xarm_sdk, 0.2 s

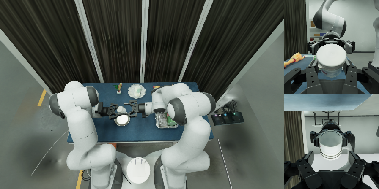R 376 119 192, -5 100 -4, -100 -5 2, 73. L 375 148 165, 5 -99 9, -100 -5 1, 47. Camera -167 -4 1185, 57 -1 -82, 2 -100 2
right.set_servo_cartesian([375.5, 118.8, 192.3, 158.6, 87.4, -108.4])
right.set_gripper_position(726)
left.set_servo_cartesian([374.9, 148.3, 165.4, 5.3, -84.7, 87.8])
left.set_gripper_position(473)

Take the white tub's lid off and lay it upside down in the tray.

right.set_servo_cartesian([375.7, 133.1, 189.4, 161.2, 87.4, -106.0])
right.set_gripper_position(724)
left.set_servo_cartesian([375.0, 148.2, 165.5, 5.6, -84.7, 87.5])
left.set_gripper_position(72)
